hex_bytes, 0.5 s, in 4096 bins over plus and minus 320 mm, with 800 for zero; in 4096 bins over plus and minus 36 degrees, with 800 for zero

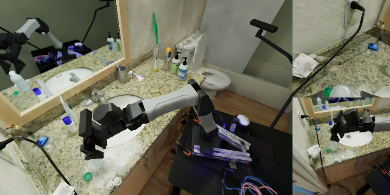R -227 520 238, -86 45 -24, -27 0 96, 74. Camera 671, 0 70 71, 100 0 0

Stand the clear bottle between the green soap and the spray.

7FE803803800800800001
